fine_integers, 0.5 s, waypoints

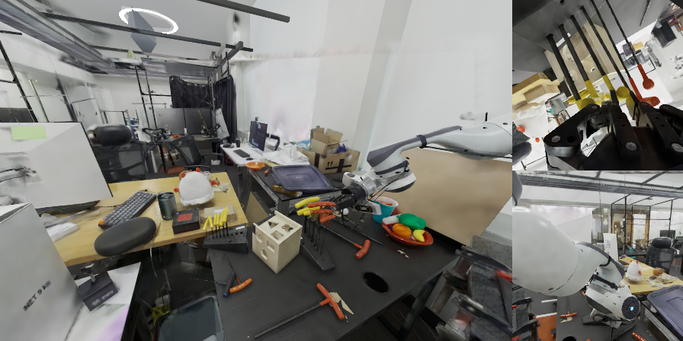R 557 -44 191, 31 87 -37, -75 47 47, 15. Camera 324 529 564, 71 -61 -35, -65 -76 1
55693,-4422,19117,-7324,20087,11122,1509

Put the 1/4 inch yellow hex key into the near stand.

55705,-4431,18926,-7319,20080,11155,0
